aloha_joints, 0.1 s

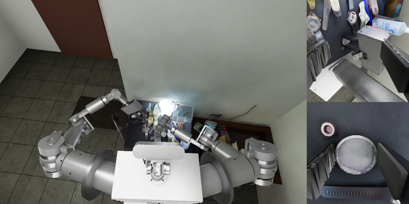R joints 137 -97 -143 -48 31 90 -32, 317 -2 22, 0 5 -100, 100 3 0, 43. L joints 35 66 -29 -69 -95 74 -35, 457 118 207, -33 -68 -66, -10 -67 74, 56. Camera -172 11 1486, 52 2 -86, 3 -100 0
[0.609, 1.149, -0.510, -1.206, -1.667, 1.283, -0.615, 0.58, 2.394, -1.696, -2.500, -0.845, 0.534, 1.570, -0.557, 0.45]

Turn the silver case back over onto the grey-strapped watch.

[0.609, 1.149, -0.510, -1.206, -1.667, 1.283, -0.615, 0.58, 2.406, -1.684, -2.482, -0.914, 0.540, 1.636, -0.536, 0.41]
